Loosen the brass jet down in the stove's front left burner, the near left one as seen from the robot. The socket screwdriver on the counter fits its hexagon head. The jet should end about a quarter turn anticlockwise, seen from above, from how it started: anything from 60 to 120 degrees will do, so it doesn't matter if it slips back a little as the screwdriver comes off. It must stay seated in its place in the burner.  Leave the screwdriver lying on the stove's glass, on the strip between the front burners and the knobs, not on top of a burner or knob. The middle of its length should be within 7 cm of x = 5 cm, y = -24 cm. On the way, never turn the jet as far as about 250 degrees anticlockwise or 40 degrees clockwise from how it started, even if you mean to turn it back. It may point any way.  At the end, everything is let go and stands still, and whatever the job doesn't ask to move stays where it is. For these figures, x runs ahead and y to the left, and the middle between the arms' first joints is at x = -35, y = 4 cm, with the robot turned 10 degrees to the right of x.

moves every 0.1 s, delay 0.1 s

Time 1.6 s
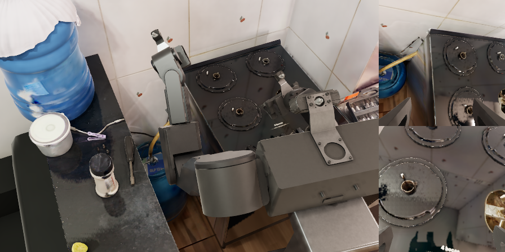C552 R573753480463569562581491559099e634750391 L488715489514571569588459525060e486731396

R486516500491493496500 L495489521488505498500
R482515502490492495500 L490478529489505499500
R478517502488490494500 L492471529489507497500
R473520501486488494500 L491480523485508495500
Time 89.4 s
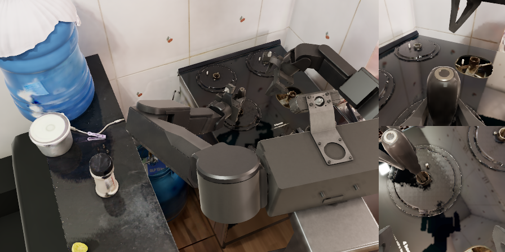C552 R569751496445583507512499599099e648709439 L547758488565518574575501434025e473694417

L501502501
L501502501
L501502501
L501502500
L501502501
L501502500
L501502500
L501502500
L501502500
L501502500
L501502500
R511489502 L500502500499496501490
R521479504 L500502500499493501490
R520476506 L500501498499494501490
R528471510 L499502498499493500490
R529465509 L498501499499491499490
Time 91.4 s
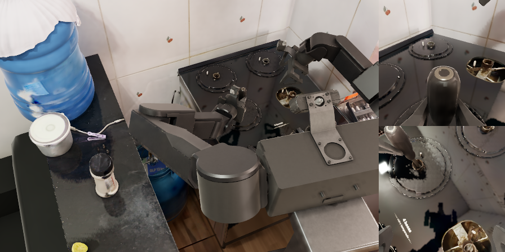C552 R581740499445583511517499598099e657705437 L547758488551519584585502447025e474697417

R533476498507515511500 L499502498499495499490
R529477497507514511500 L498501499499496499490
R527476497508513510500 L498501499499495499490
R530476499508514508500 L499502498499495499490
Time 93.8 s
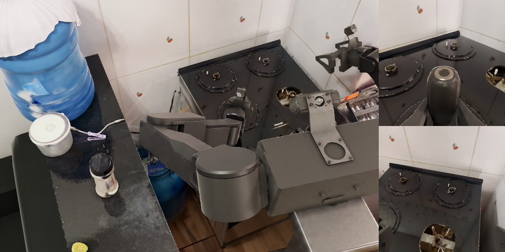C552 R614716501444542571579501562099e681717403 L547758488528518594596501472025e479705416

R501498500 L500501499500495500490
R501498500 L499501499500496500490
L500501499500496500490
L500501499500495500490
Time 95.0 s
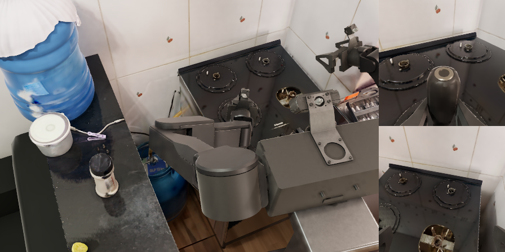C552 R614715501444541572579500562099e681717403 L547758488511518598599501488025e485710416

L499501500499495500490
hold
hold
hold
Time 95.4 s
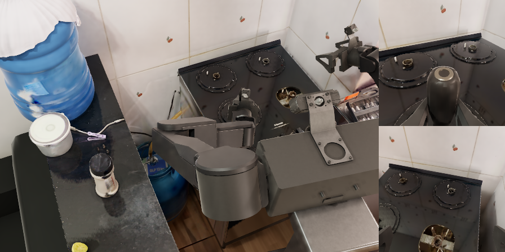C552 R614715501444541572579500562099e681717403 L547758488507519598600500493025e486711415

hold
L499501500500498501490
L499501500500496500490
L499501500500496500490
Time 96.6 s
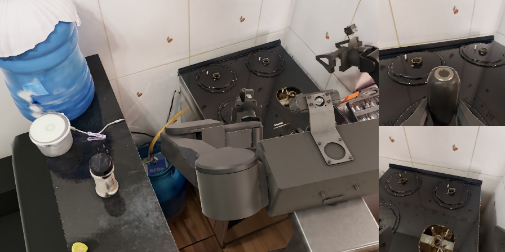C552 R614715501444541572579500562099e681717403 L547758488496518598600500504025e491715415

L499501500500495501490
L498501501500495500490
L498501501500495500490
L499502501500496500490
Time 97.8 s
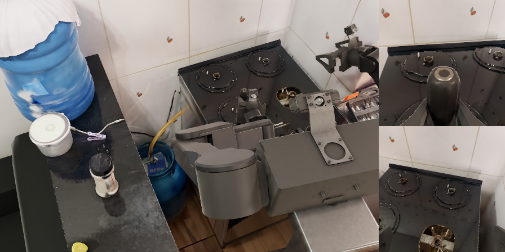C552 R614715501444541572579500562099e681717403 L547758488479518596598500521025e499720414

L498501501500495500490
L498501501500495501490
L498501501499495501490
L498502501499496500490
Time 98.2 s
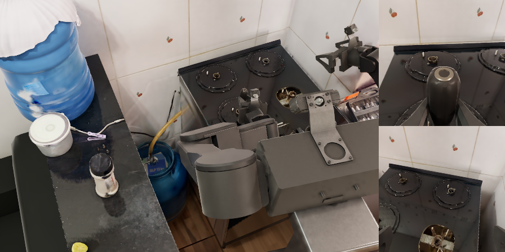C552 R614715501444541572579500562099e681717403 L547758488474518595596500526025e502721414

L498502500500495500490
L498501500500495501490
L498502500500495501490
L497501501500495500490
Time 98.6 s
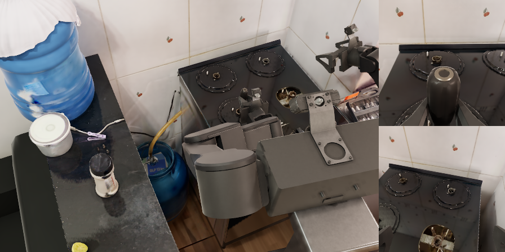C552 R614715501444541572579500562099e681717403 L547757488468518593595501532025e506722413

L498502500500495500490
L498502501500495501490
L498502500500496501490
L497502501500495501490
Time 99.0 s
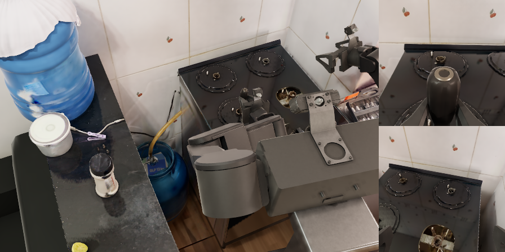C552 R614715501444541572579500562099e681717403 L547757488463518591593500538025e509724413

L497502500500495501490
L498502500499495501490
L497502501499495500490
L497502500500497500490
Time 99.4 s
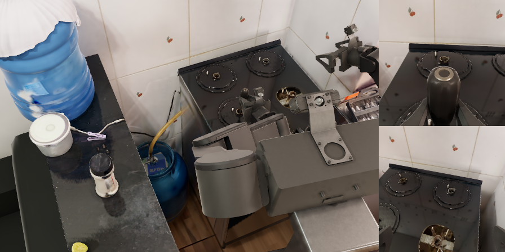C552 R614715501444541572579500562099e681717403 L547757488458518589590500543025e512725412

L497502500
L497502500
L497502500
L498501500
L498501500
L498501500
L498501500
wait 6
L499501500500502501490
L499501499500504501490
L498501500500506500490
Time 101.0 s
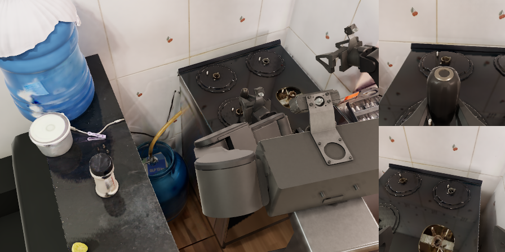C552 R614715501444541572579500562099e681717403 L547757488457517589590500543025e512725412

L497500500499507500490
L498500500499507500490
L498500500499507500490
L498500500499507500490
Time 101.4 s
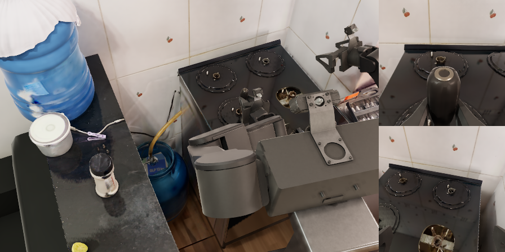C552 R614715501444541572579500562099e681717403 L547758488463517591593500537025e509724413

L498500500499507500490
L498500500500507500490
L499500500500507500490
L499500500499507501490
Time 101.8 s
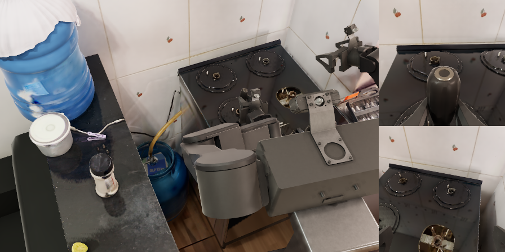C552 R614715501444541572579500562099e681717403 L547758488471518594596500530025e504722413

L499500500499507501490
L499500499499507500490
L498500499499507500490
L499500499499505500490
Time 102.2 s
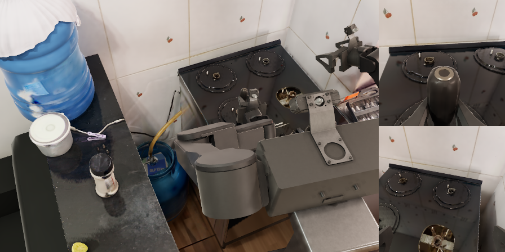C552 R614715501444541572579500562099e681717403 L547758488479518596598500521025e500720414

hold
L500499499
hold
L500498499
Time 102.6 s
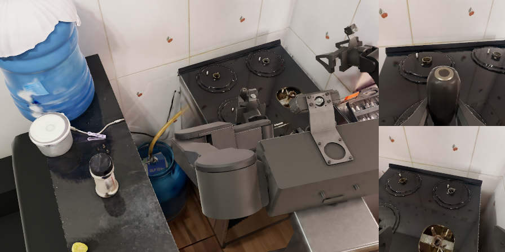C552 R614715501444541572579500562099e681717403 L547758488481518597598500519025e498719414

L500498498
L500498499
L499498500
L499497500
L499497500
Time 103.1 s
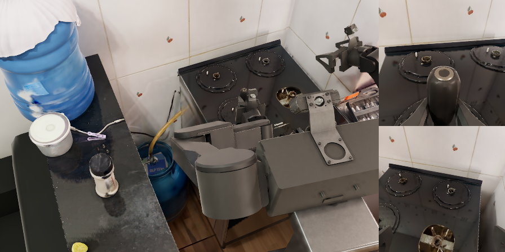C552 R614715501444541572579500562099e681717403 L547758488482519597598500518025e498719414

L499496500
L499496500
L500496500
L500495501
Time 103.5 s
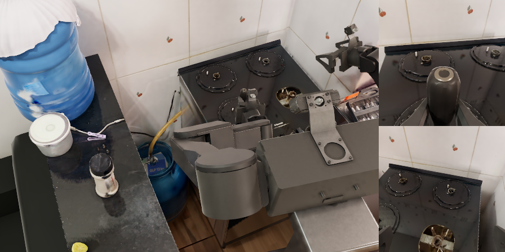C552 R614715501444541572579500562099e681717403 L547758488483519597598500518025e497719414

L500495501
L500495501
L500497501
L500497501
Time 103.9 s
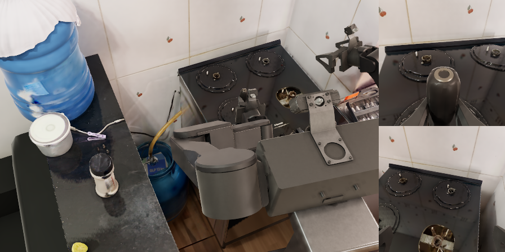C552 R614715501444541572579500562099e681717403 L547757487482519597598500518025e497719414

L500498501
hold
L500498500
L500498500
L500498501
L500498501
L500497501
L500497501
L500497501
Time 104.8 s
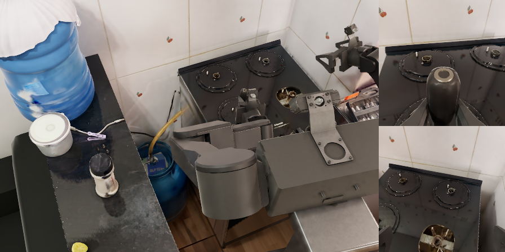C552 R614715501444541572579500562099e681717403 L547757487482519597598501518025e497718414

L500497501
L500497501
L500497501
L500496501
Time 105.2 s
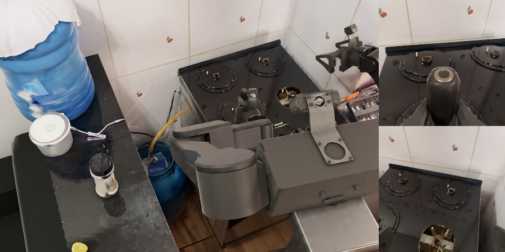C552 R614715501444541572579500562099e681717403 L547757487482519597598501518025e497718415

L500496501
L500497501
L500497501
L500496501
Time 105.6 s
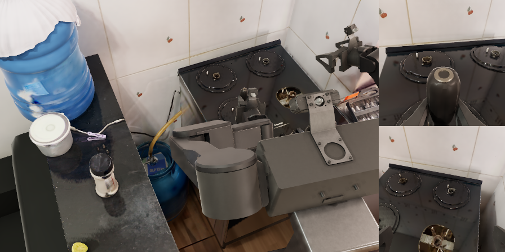C552 R614715501444541572579500562099e681717403 L547756487482520596598500518025e497718415

L500496501
L500495502
L501494502
L502493502501501500490
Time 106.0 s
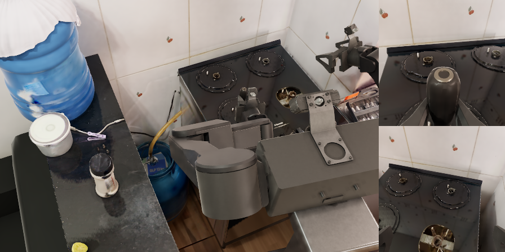C552 R614715501444541572579500562099e681717403 L546755487482520596598501518025e496717415

L502492502
L502490502501503500490
L502489502501503500490
L502488502502503500490
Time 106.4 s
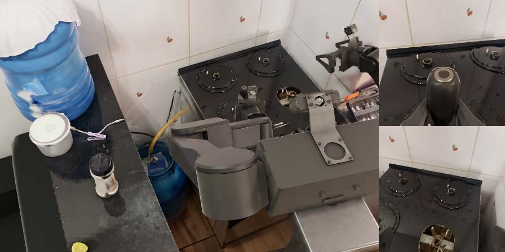C552 R614715501444541572579500562099e681717403 L546754487484520597599501516025e495716416

L502488501502503499490
L502486501501503499490
L502485502501503500490
L503484502501504500490
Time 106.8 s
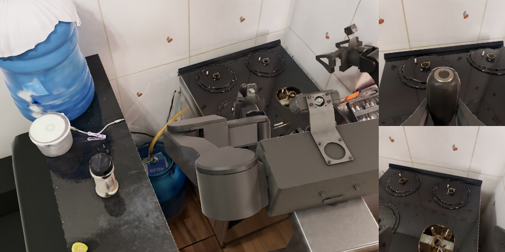C552 R614715501444541572579500562099e681717403 L546751487486520597599501514025e493714417

L503486501501504499490
L503480502501508499490
L503476504500511499490
L500475502496513502490
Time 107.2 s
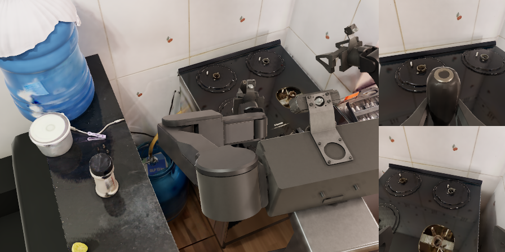C552 R614715501444541572579500562099e681717403 L546747487492522597600501508025e489709418

L498479499491513504490
L500486496490514506490
L500491497491514505490
L499497496490514505490
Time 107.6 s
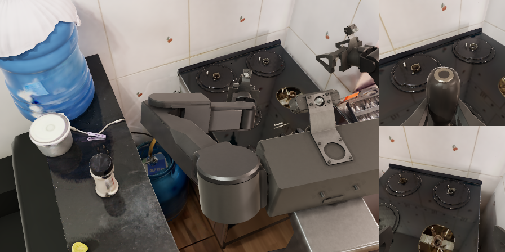C552 R614715501444541572579500562099e681717403 L544741487507534594599505490025e481693422

L496499496489513506490
L495498498490513506490
L496497499490513506490
L495500498489512506490
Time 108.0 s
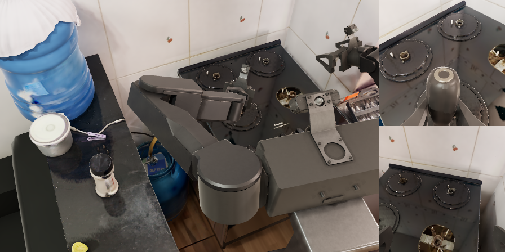C552 R614715501444541572579500562099e681717403 L543743484523553581594509468025e475677424

L493501499490512506490
L493502501490511506490
L489504504490510506490e494485497
L490503505490511506490e494490496
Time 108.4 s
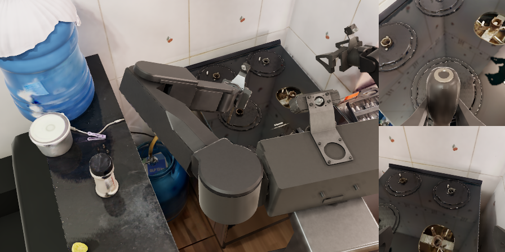C552 R614715501444541572579500562099e681717403 L542746481532570564585508448025e473666424

L489504505491510505490
L491502508493508505490
L493503509495506505490
L496505507496506504490e499507500
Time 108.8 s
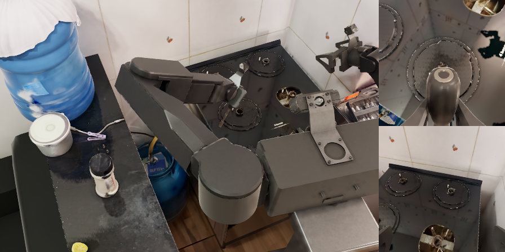C552 R614715501444541572579500562099e681717403 L539749479535581547576505436025e471663423

L500505504496506502490e498511499
L504504504495505499490
L497510500493505503490
L496510502493506504490
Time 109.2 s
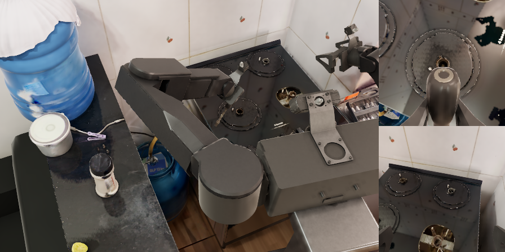C552 R614715501444541572579500562099e681717403 L538749480536585539570503429025e471663422

L500507502495505502490e503509501
L505502505e502510501
L509499504
L507503499
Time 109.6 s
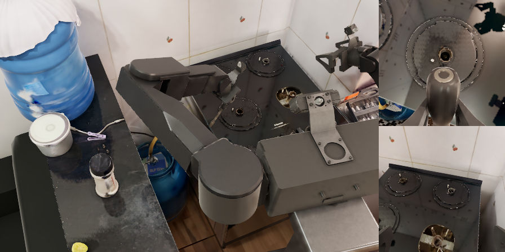C552 R614715501444541572579500562099e681717403 L535752480533589531566501425025e471664423

L507503499
L505503500
L505501500
L505499501
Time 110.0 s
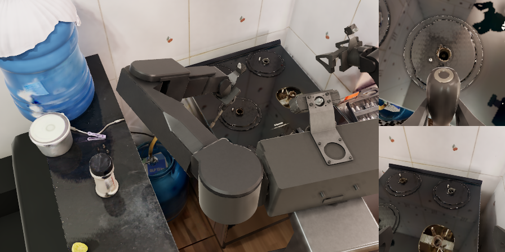C552 R614715501444541572579500562099e681717403 L535753479534589531567500425025e471665423

L504499500
hold
hold
hold
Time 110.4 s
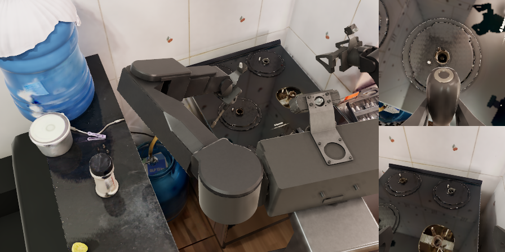C552 R614715501444541572579500562099e681717403 L536752480535589531566500425025e472665423

L515500498501501499490
L530500497502502499490
L543500494501504498490
L535500492501505497490
L531500493501503497490
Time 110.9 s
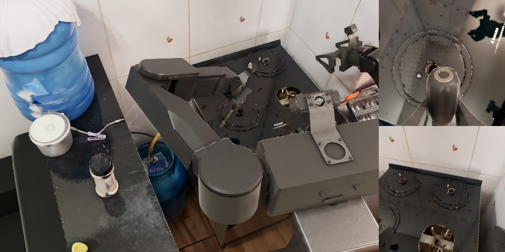C552 R614715501444541572579500562099e681717403 L546752480536588532565501424025e477667426

L530501495501502499490
L539501493501503498490
L534499493501504498490e516509506
L529500494501503498490
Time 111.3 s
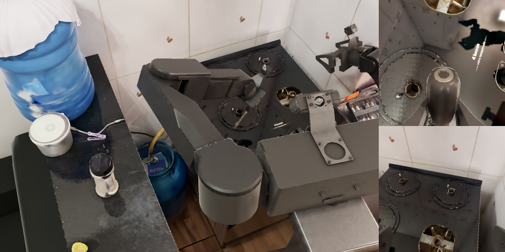C552 R614715501444541572579500562099e681717403 L559753478539586532563501422025e484670429

L529501496501501498490
L539501494502503498490
L533499494501504498490
L528501497501503498490
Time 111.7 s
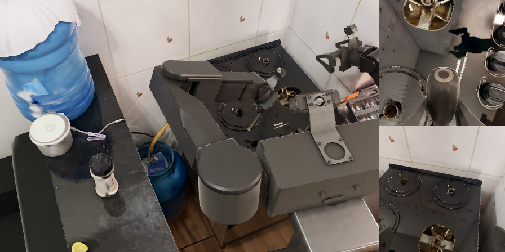C552 R614715501444541572579500562099e681717403 L571753476543584532560500420025e491673431

L526504501502501498490
L526505500502501498490
L526509495
L518513499
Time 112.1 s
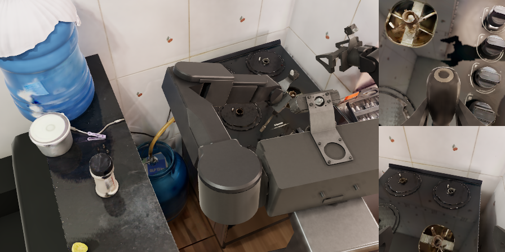C552 R614715501444541572579500562099e681717403 L582754475546583532558500418025e498676433

L506520502
L500524502
L499522504
L503519506
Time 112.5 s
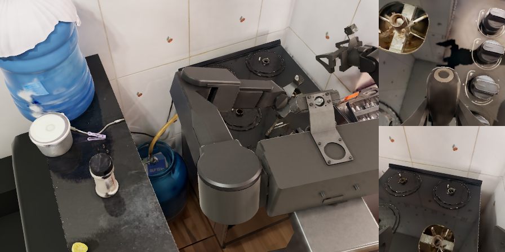C552 R614715501444541572579500562099e681717403 L586760475548582533558499418025e503681433

L505520506
L504522505
L502523504
L501524503
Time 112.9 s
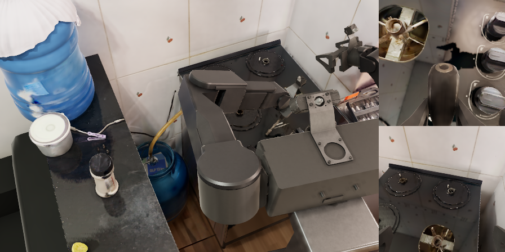C552 R614715501444541572579500562099e681717403 L590764478548581533558499418026e508684433

L500525502
L499526502e509519495
L498526501e508520495
L498525502
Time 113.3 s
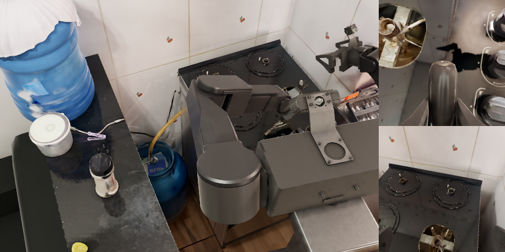C552 R614715501444541572579500562099e681717403 L592770480547581533557500418026e513688432

L499521502
L499519502
L498517501
L496513500
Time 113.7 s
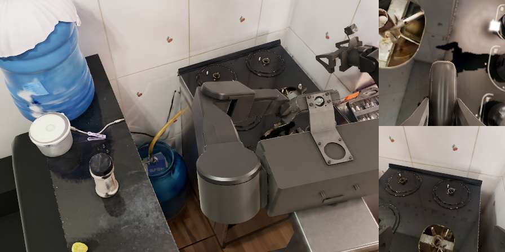C552 R614715501444541572579500562099e681717403 L593776481547582533558499419026e516693431

L496512499
L496512499
L496514499e501512495
L496515499e501513495
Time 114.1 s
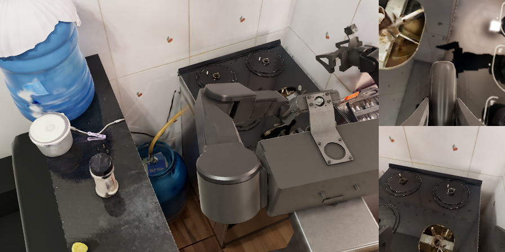C552 R614715501444541572579500562099e681717403 L594778481547582533557500418026e518694431

L497512498
L497508499
L498505498
L498505498
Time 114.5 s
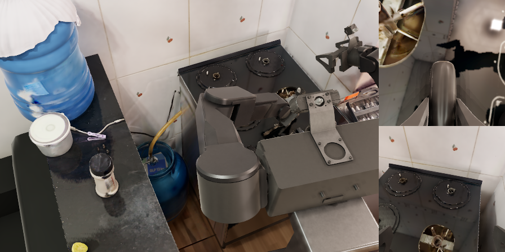C552 R614715501444541572579500562099e681717403 L593781481547582533558500419025e518697430

L498505498
L498505498
L498505498
L498505498
L498505497
L498505498
L498505497
L498504498
L498505497
L498504497
L498504498500500501521
L498504497500500501521
L498504497500500501519
L499497502
